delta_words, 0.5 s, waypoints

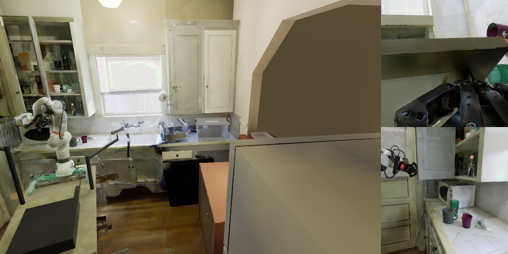R -1623 671 2268, 42 29 86, -12 96 -26, 0. Camera 1061, 0 31 95, 100 0 0

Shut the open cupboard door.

R right 73 down 10 away 49 tipnear 2 ccw 6 tipleft 1 close 1
